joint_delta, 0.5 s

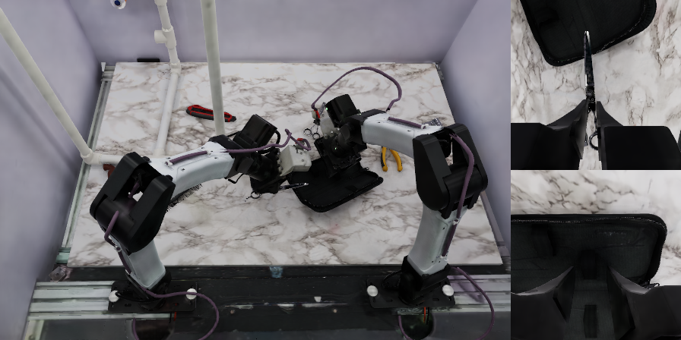R joints 21 109 70 -34 -1 -5, 340 -168 23, 24 12 -96, 45 -89 0, 41. L joints -41 97 61 -22 26 34, 255 9 83, 7 -65 -76, -99 -13 1, 11. Camera -193 82 942, 50 -2 -86, -2 -100 1

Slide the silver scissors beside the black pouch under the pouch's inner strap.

R499502503495497499475 L500500500500500500494
